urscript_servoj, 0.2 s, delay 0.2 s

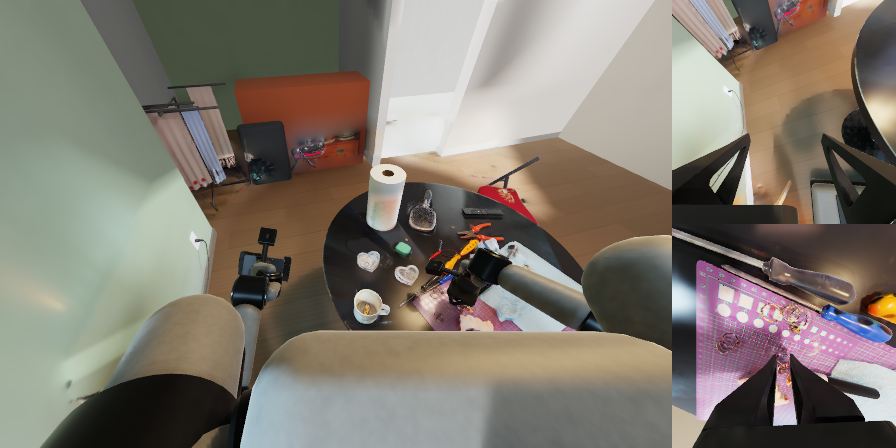R joints 2 61 -27 -124 -13 68 -51, 371 -288 27, -1 0 -100, 79 -61 -1, 16. L joints 34 21 6 -140 -1 53 -1, 457 269 105, 76 14 -64, 0 -98 -21, 89. Torso joints 690. Base. Camera 62 61 668, 70 1 -72, 1 -100 -1
servoj([0.0266, 1.0579, -0.4679, -2.1564, -0.2342, 1.1815, -0.8874]) # right
rq_move(211) # right
servoj([0.5865, 0.3625, 0.1092, -2.4505, -0.0194, 0.9333, -0.0226]) # left
rq_move(2) # left
set_torso([0.690])
set_base([0.000, 0.000, 0.0000])

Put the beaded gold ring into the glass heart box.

servoj([-0.1986, 1.0361, -0.6986, -2.1842, -0.3453, 1.2102, -1.0162]) # right
rq_move(223) # right
set_base([0.000, 0.000, -0.0023])
